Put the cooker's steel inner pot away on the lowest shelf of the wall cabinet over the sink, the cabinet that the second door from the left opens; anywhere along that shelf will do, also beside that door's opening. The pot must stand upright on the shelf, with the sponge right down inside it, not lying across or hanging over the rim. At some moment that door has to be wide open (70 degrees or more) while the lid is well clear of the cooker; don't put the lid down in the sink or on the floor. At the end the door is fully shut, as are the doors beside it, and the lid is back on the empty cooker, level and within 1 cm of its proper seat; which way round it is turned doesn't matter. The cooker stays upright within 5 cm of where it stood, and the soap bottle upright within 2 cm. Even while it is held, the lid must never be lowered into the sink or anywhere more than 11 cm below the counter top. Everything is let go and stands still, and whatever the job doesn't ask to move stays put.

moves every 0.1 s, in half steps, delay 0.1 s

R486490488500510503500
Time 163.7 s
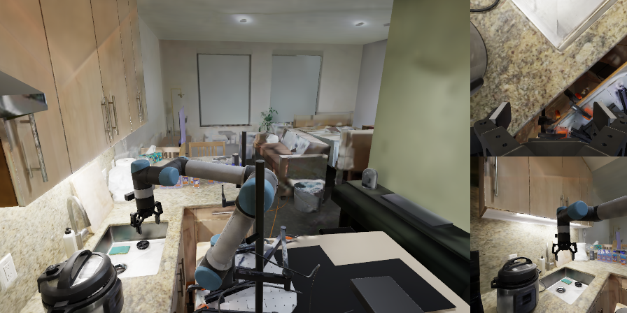C516 R405653490503600500558498582085

R471480477501518504500
R443460452500536510491
R419446430499548516491
R394434399498562521483
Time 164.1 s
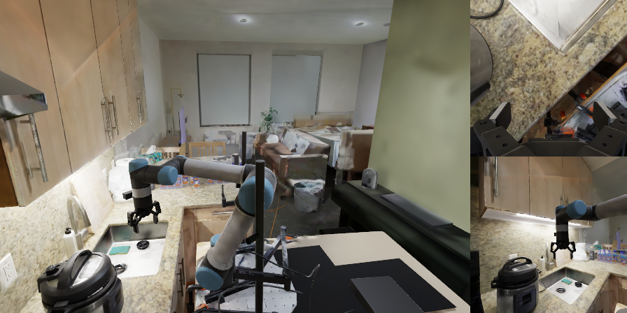C516 R402651488501600500563499577085

R375426376495570524484
R364428354490574527487
R358434341488576528488
R357444330484576529495
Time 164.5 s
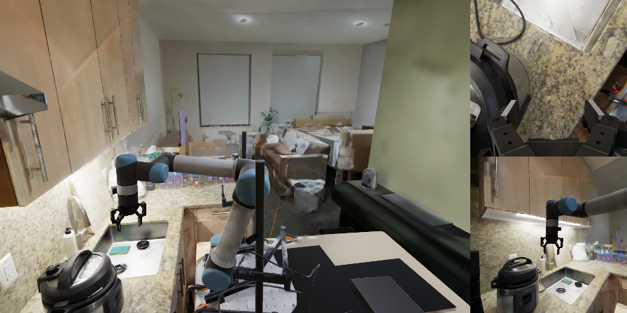C516 R388642475491600500582507557068

R359452323483574527500
R372462331482564526500
R385468339482556526500
R409476368485542521500
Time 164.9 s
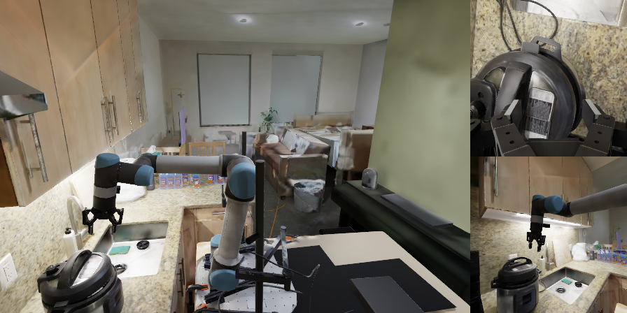C516 R371636455479598498593521529063

R430482393489530518500
R454488427492518513500
R474494454496510508500
R487498475498506504500
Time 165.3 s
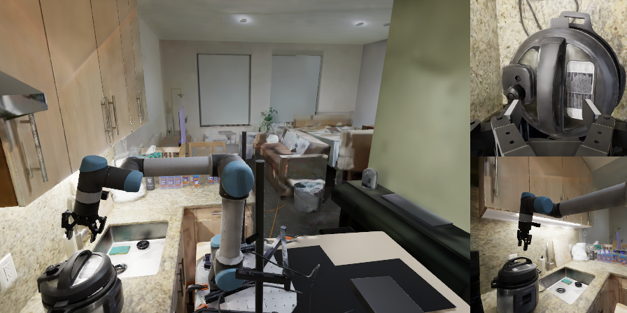C516 R361633442471596496594530514063

R493500487
R497502492
R499502496
R500502497
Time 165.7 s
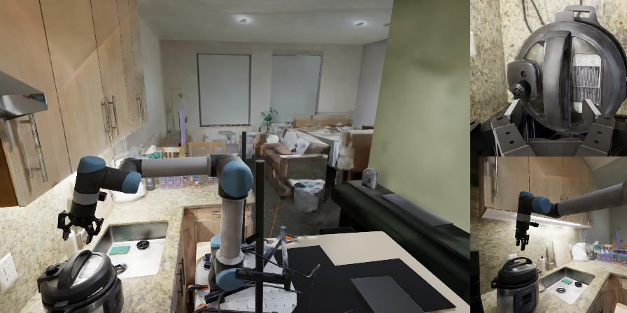C516 R360633439469595496594531512063

hold
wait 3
R494522499
R488544497500498500500
R478574494
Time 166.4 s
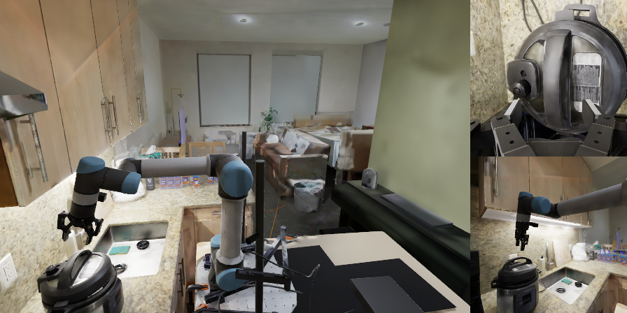C516 R360633439469595496594531512063

R471598491500496500500
R473594493
R476584495
R483562497
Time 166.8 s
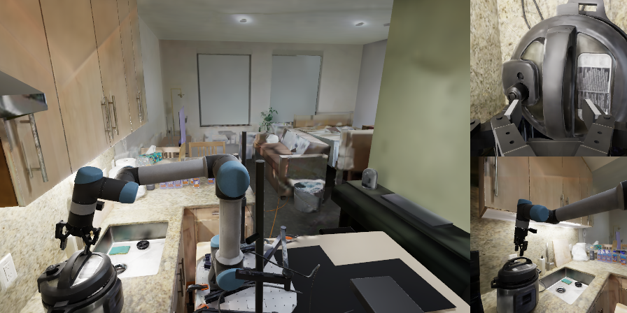C516 R357643438469595496594531513063

R489542498
R494528499
R497518502
R498512501499500498460
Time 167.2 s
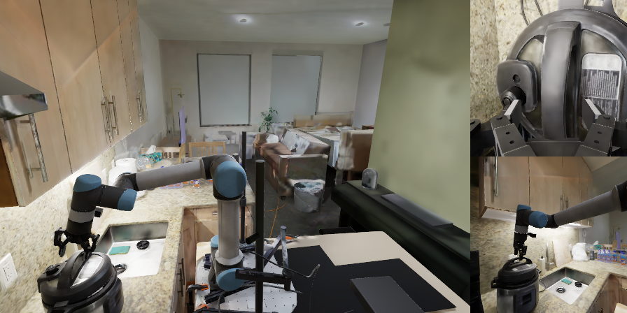C516 R355648438469595496594531514063

R500508503499500498460
R500506503500500500460
R500506503
R500504503500500500460
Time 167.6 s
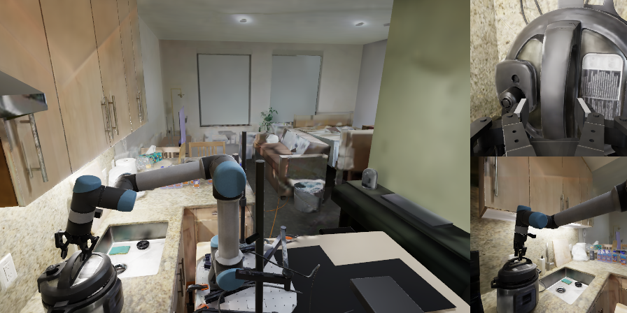C516 R355649437469595496594531514042

R501504502500500500466
R501502502500500500475
R501502502500500500475
R501484502500500500475
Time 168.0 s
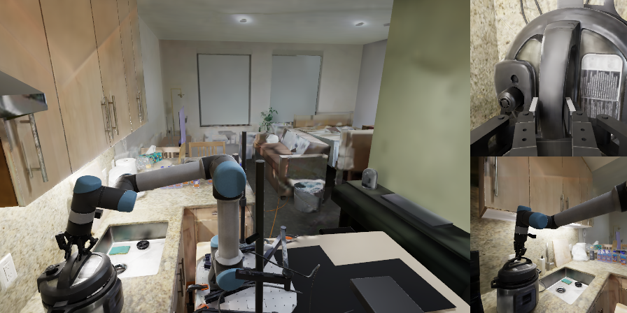C516 R355649438469595495594531514025

R504466502
R505454504
R506444508
R506446528500504500490
R505450551500506503490
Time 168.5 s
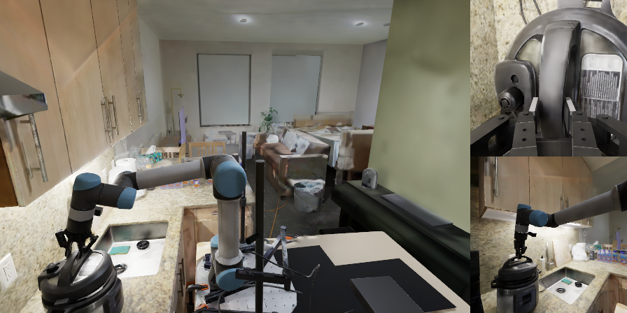C516 R356647438470595496594530514025

R504456591500510503490
R504458625500514503490
R507464666500518503490
R508468695501522502490
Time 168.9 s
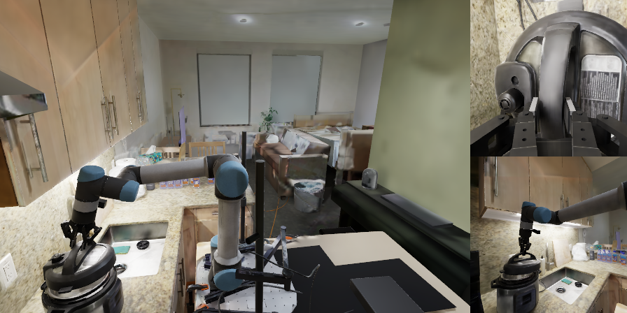C516 R356642447470595497595530510025

R509476713501524502490
R509482723501526502490
R508492729500528503490
R509500731500528503490
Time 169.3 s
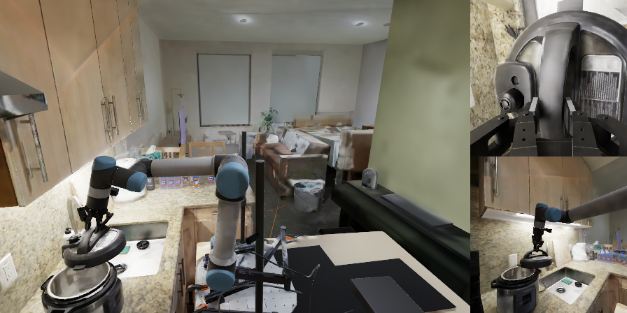C516 R356640472470595500595530501025

R510512732500528503490
R509522731500528503490
R511534729501528502490
R510544728501530502490
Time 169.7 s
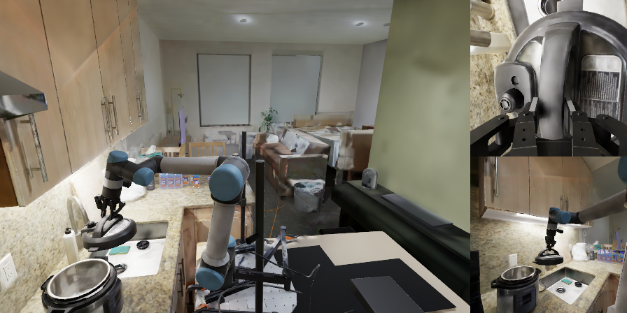C516 R357643500470595503595530490025

R510554725501530502490
R509562723501530502490
R509570721501530502490
R509574721501530502490
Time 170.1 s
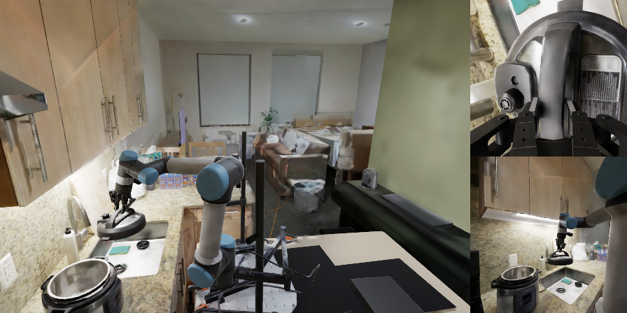C516 R358649527471595507593530478025

R511576719501530502490
R511578719501530502490
R512576721501530502490
R511574722501528502490
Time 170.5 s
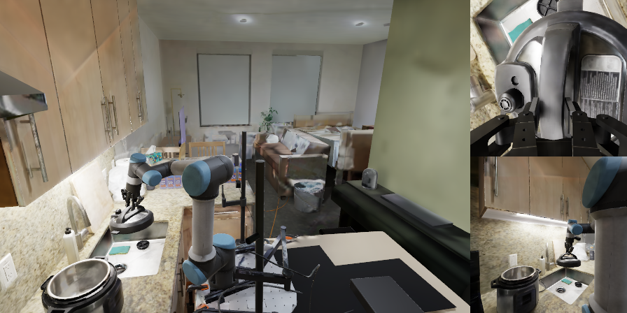C516 R359659553472595511589530467025

R512572724501528502490
R510566725501528502490
R510562728502528503490
R508558729502528503490
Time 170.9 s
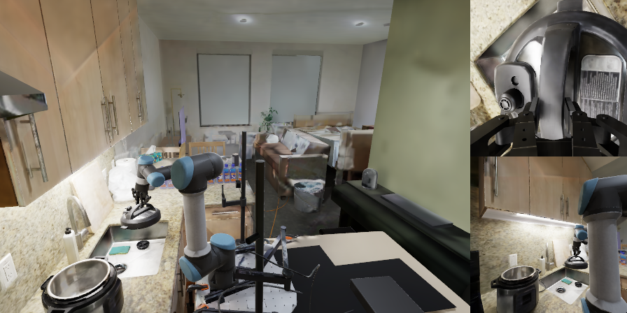C516 R361669579474595514585530456025

R509554731502528503490
R508552732502528503490
R508550732502528503490
R506548733504528505490
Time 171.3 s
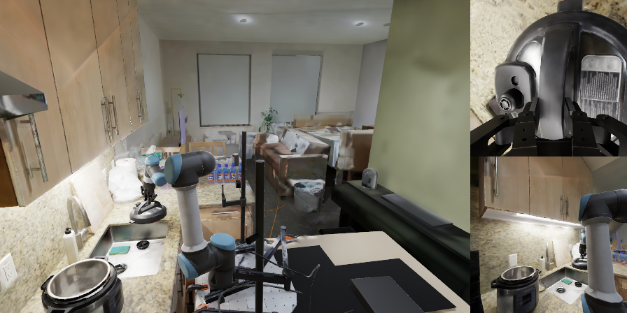C516 R362677606475595517579530447025

R507548730504526505490
R505550729504526505490
R505550714504524505490
R504552700502522503490
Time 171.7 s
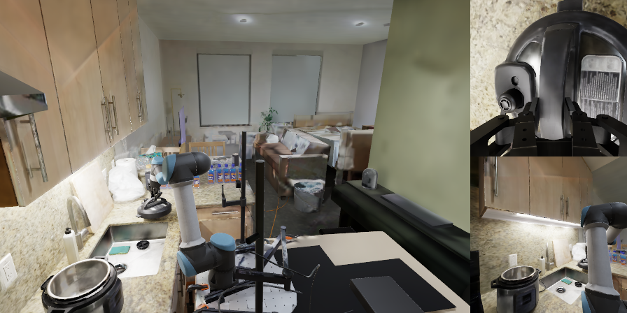C516 R363684633476595520572531439025

R504552665502518503490
R503550634502516503490
R501546590502510503490
R501542559502508503490
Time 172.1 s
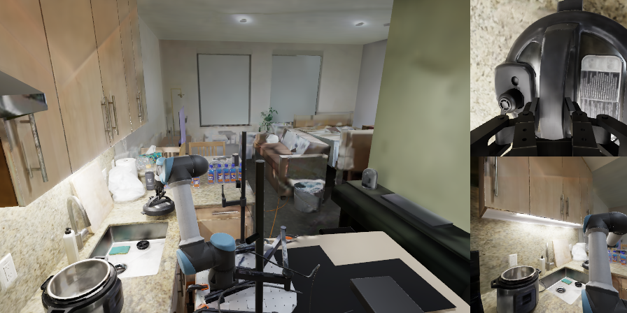C516 R364691654476595522567532433025

R499536536
R497532520
R497520512
R497510507
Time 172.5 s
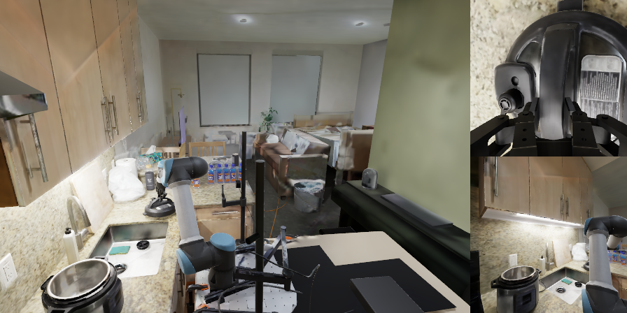C516 R364697659476594523565533432025

R499506506
hold
hold
hold
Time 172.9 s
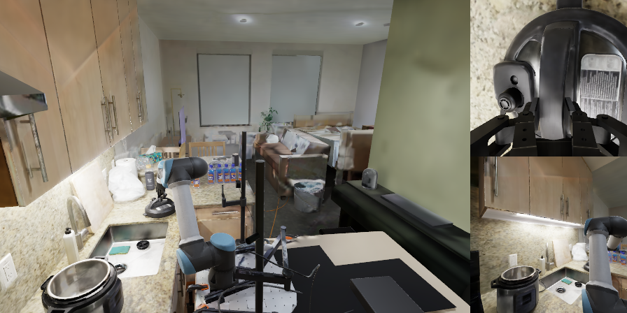C516 R364698659476594524565534432025

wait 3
R500498500500500500530
R500498500500500500530
R500498500500500500530
R500496500500500500530
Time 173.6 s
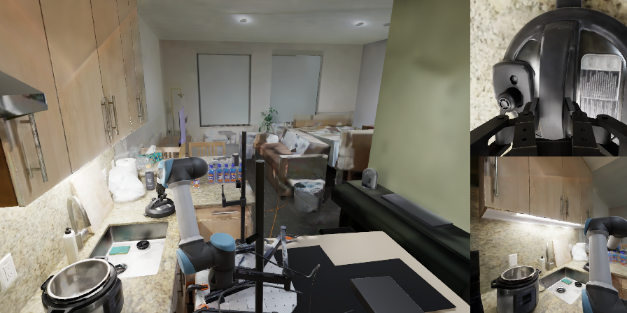C516 R364698660476594524565534432030

R504474492499500498521
R508450484499500498507
R511424467498504497500
R510402453496508498500
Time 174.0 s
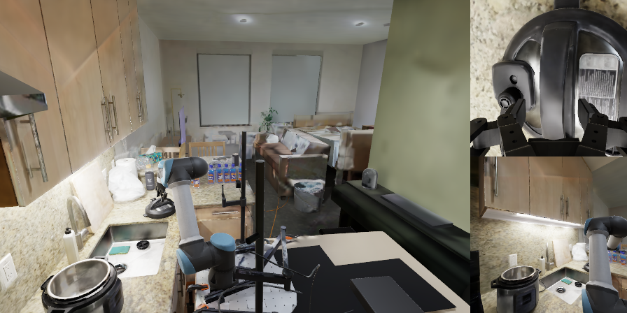C516 R364697659476594523565533431055

R496400434494516495500
R484406417491522494500
R457428390487528492500
R434444368484534492500
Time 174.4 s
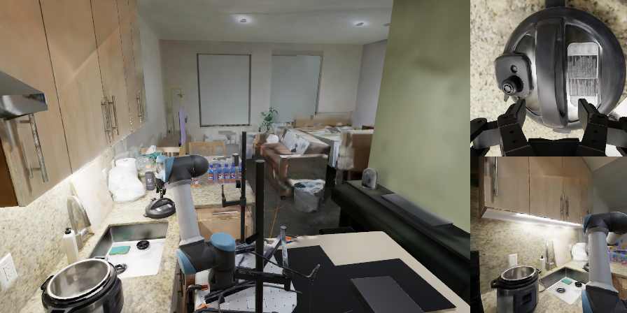C516 R365686652480596521561529426055

R407468348481538491500
R389486333480542490500
R376506326480542490500
R367520324482542489500
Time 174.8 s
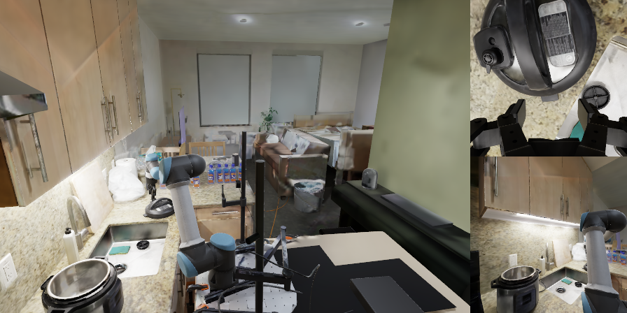C516 R355683636486598516550521416055

R364542327482540489513
R363558328482538489513
R368582339483534490525
R375600348483532490525
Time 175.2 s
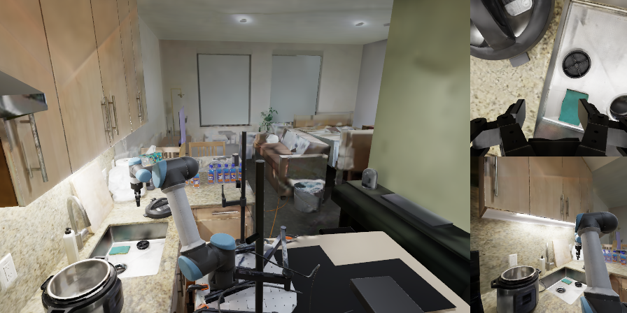C516 R339687615493599510535512407061

R388626369484530492518
R398646386487526492516
R411670411488522494506
R421686429491518494500
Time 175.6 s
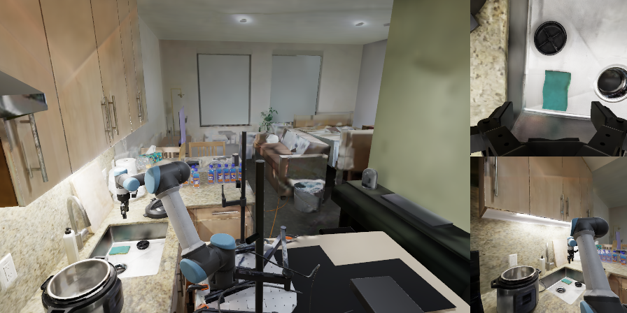C516 R326701600498600504523504403082

R432696451493512497500
R438700466496510498500
R448692479497506500500
R455682486
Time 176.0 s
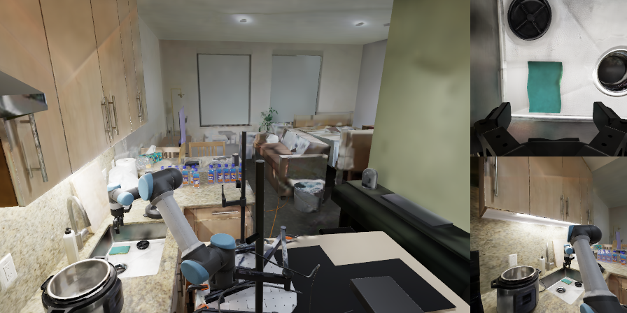C516 R317724594500600501516501401085

R464652491
R474624494
R482582496
R486550495
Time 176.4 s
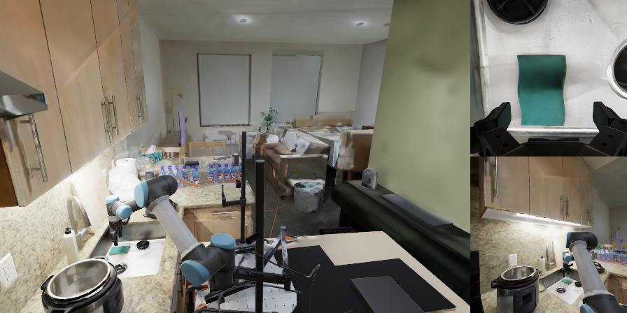C516 R313743593500600500515500401085

R491528494
R494514495
R495506494
R495504494
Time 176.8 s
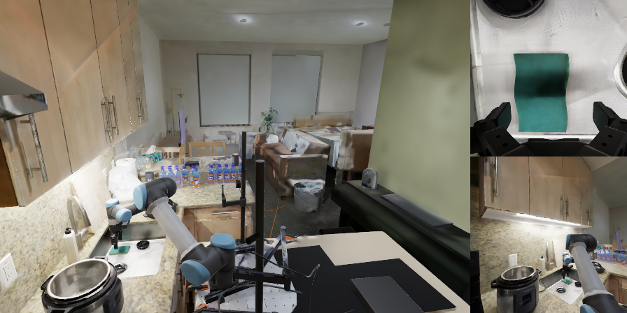C516 R312747593500600500515500401085

R496502495
R496500495
hold
hold
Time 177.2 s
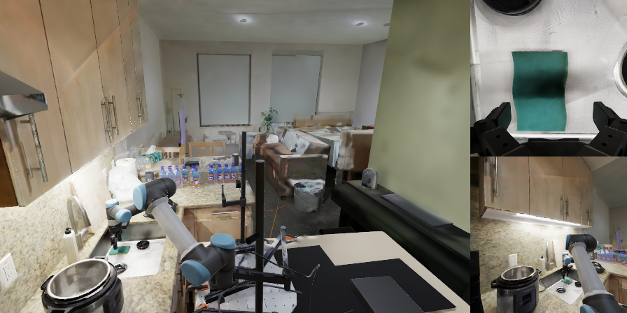C516 R312748592500600500515500401085

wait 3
R502516513
R504532522499502498500
R503554528
R502570530
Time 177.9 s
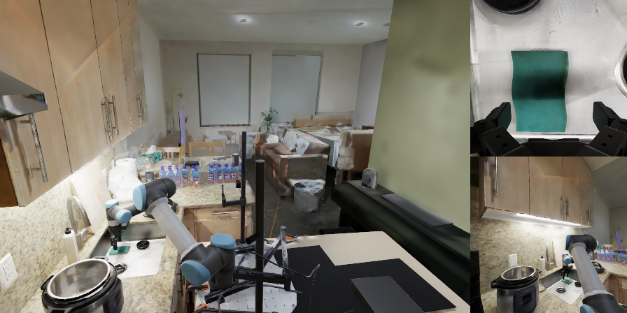C516 R312749593500600500515500401085

R503570525
R503566518
R502548513
R503530510
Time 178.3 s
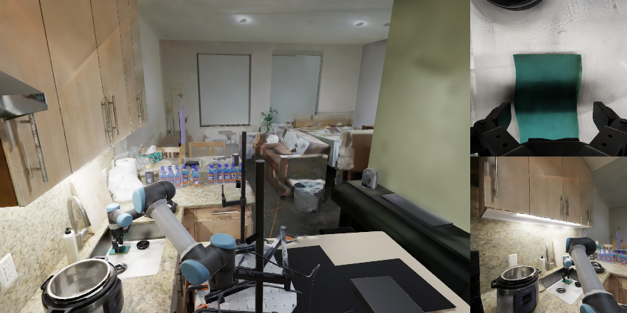C516 R312757595500600500515499401085

R503516508
R502508506
R502504506
R502502506
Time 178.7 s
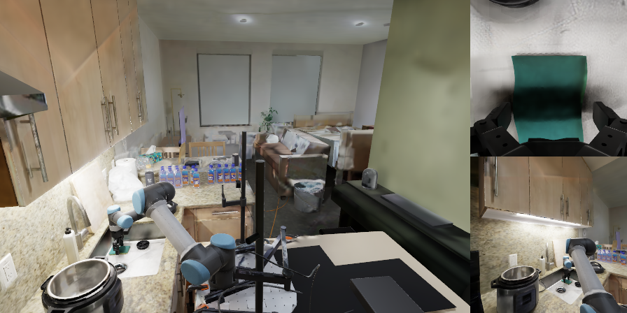C516 R312760596500600500515499401085

R502502506
R501500504
hold
hold
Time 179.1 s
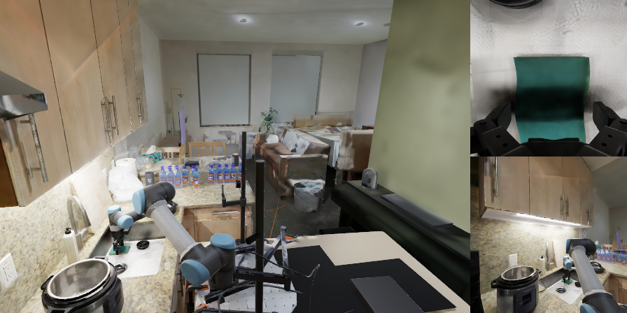C516 R312760596500600500515500401085

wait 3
R500476497500502500500
R500452497
R499430491506504501500
R498414487508506501500
R496424481511510502500
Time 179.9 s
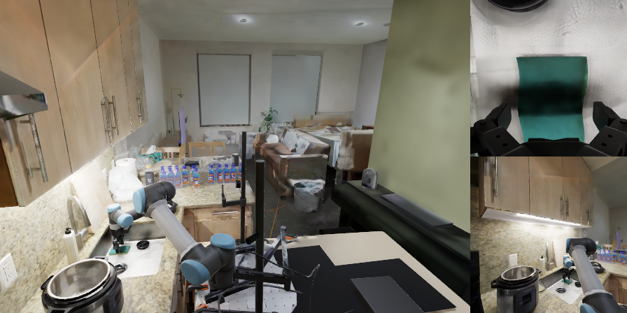C516 R312757596500600500514500401085

R494438475514512502500
R496456478511510502500
R495470484508506501500
R496480488506504501500
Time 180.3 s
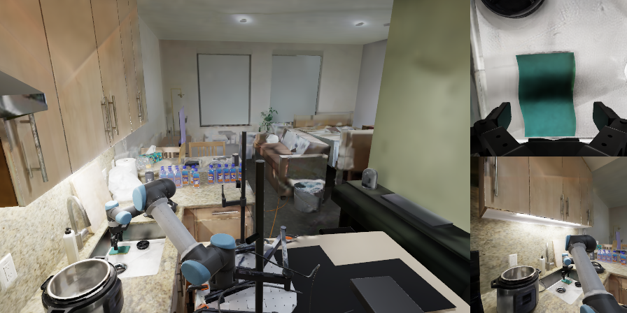C516 R312750594500600505510505401085

R497486492
R498488494
R496490495
R498490497
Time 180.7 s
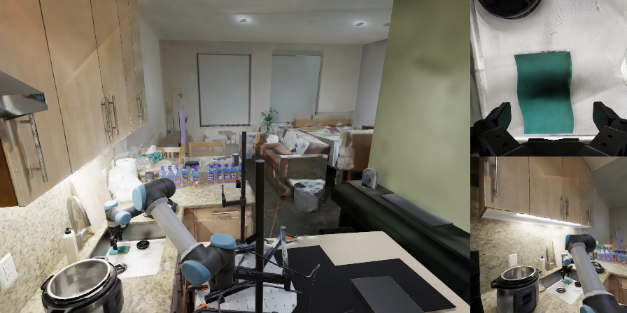C516 R312749594500600506508506401085

R498494497
R499496498
hold
hold
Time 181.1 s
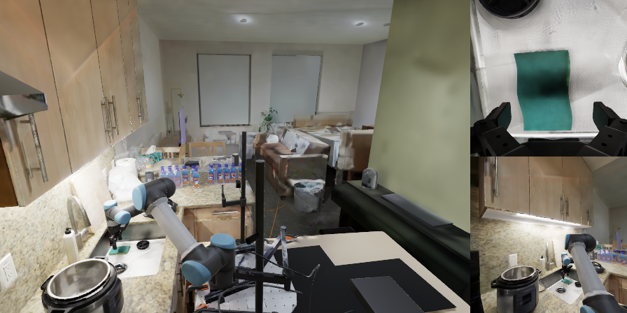C516 R311747593500600507508507401085

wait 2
R501518509496496501500
R505534516490492500500
R505556521487490499500
R505576524486488498500
R506578518489492498500
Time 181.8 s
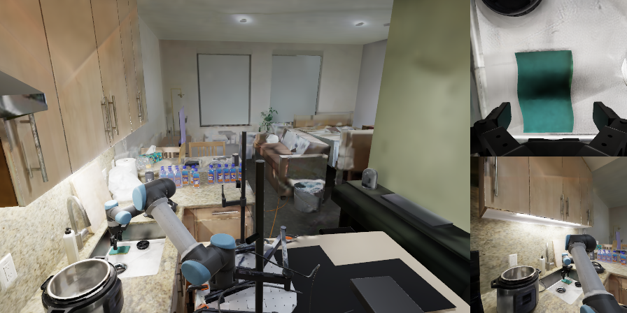C516 R311750594499600504511504401085

R505576514492494499500
R504558509
R505540506
R504526505
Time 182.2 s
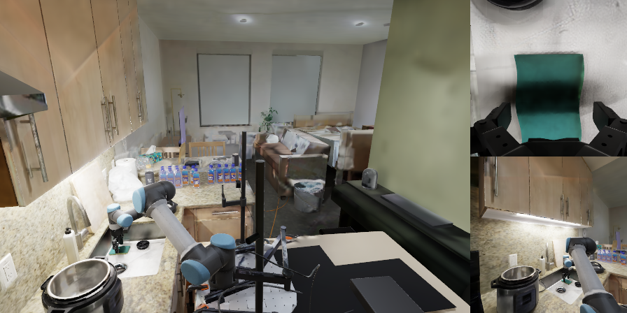C516 R312757596500600500514500401085

R504518505
R502514503
R502512503
R502510503
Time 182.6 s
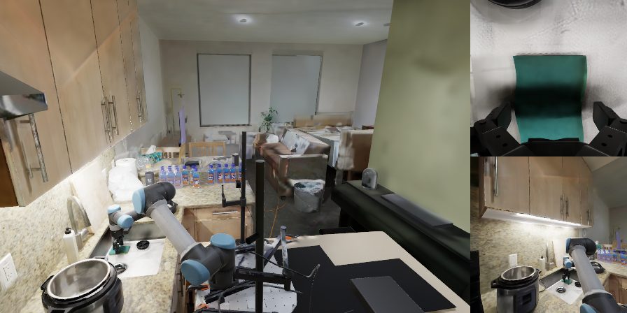C516 R312759596500600500514500401085

R502506503
hold
hold
hold
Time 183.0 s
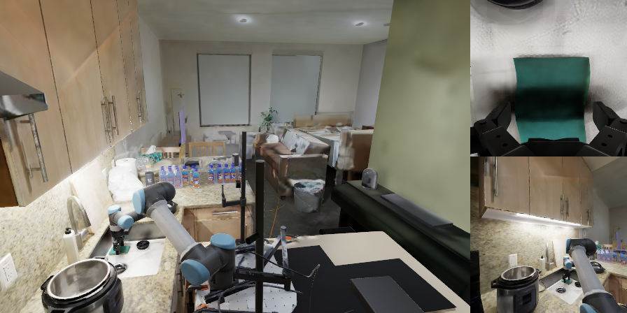C516 R312760596500600500514500401085

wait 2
R499476498
R498452497
R499430491506500501500
R496412488508500501500
R496422481511500502500
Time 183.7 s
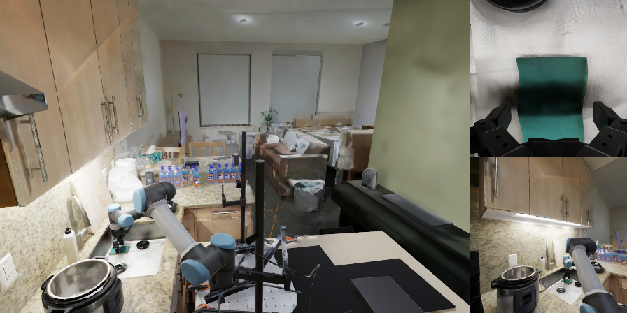C516 R312757596500600500514500401085

R496436474514500502500
R495456476513500501500
R496470481508500501500
R496480488506500501500
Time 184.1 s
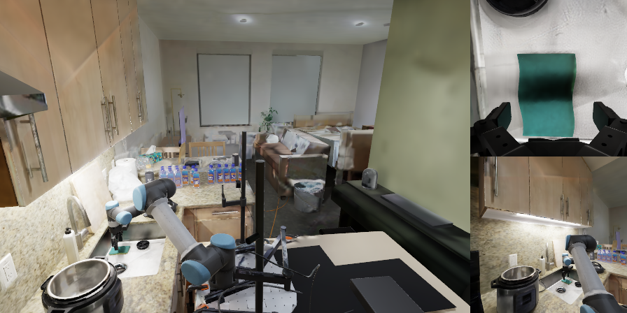C516 R312750594500600505514505401085

R497486492
R498490494
R499490496
R499492496
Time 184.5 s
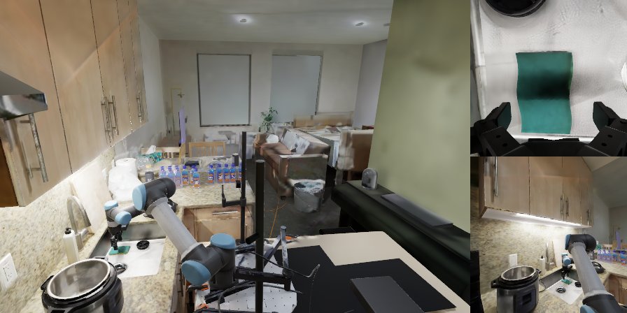C516 R312749593500600506514506401085

R498494497
R499496498
hold
hold
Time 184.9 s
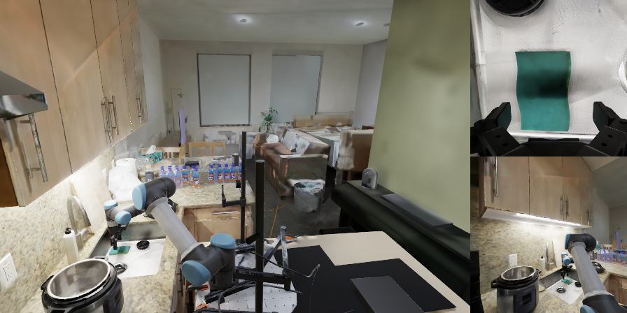C516 R312747593499600507514507401085

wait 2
R501518509494500499500
R503534518492500499500
R504556522489500498500
R504576526486500498500
R505578521489500498500
